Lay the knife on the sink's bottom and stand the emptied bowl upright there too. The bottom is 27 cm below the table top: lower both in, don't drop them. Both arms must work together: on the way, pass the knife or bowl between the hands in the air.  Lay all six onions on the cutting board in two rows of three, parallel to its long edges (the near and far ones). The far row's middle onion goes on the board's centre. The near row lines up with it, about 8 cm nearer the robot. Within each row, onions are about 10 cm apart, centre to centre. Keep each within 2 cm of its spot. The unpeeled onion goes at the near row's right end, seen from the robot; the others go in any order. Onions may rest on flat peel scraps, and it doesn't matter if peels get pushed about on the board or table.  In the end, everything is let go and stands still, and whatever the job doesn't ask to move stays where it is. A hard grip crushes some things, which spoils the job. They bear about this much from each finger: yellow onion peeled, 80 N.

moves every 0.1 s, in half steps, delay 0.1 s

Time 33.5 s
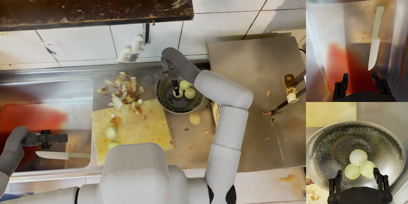C569 R532777376515599502476501597071e568678319 L371801314499598521506521402055e368695231

R510504507499502497500
R507502504
hold
hold
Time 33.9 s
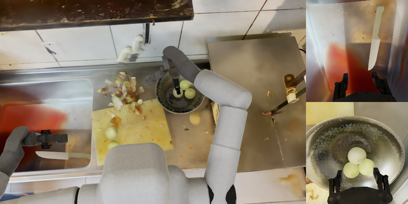C569 R534777377516599502477502597071e568679320 L371801314499598521506521402055e368695231

hold
R508532502
R513558502
R513554497
R508542497
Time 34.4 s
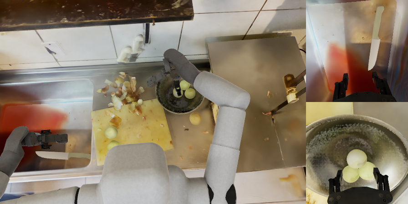C569 R535784377516599502477502597071e567682320 L371801314499598521506521402055e368695231

R505538503
R505538498
R505532498
R504524500
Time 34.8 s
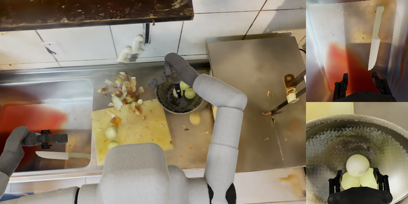C569 R537792377516599502477502597071e567687321 L371801314499598521506521402055e368695231

R504520502
R502516501
R503516499
R502516501
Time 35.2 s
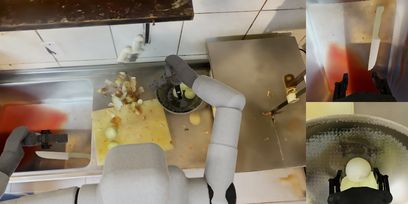C569 R537795378516599502477502597071e566689321 L371801314499598521506521402055e368695231

R502516501
R502510501
R500504500e507510499
R500502500e507508499
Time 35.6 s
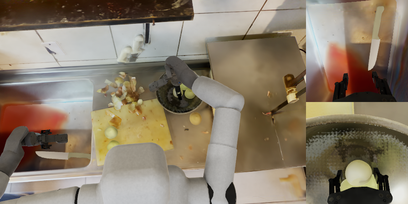C569 R538797378516599502477502597071e566691322 L371801314499598521506521402055e368695231

hold
hold
hold
hold
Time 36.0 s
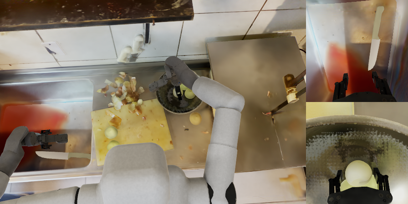C569 R538797378516599502477502597071e567691321 L371801314499598521506521402055e368695231

hold
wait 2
R500500500500500500460
R500500500500500500460
R500500500500500500460
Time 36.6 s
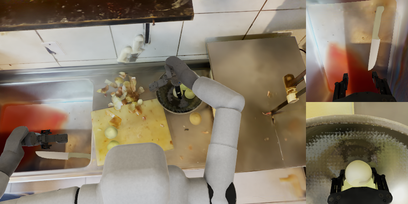C569 R538797378516599502477502597057e567691321 L371801314499598521506521402055e368695231

R500500500500500500460
R500500500500500500460
R500500500500500500460
R494462499
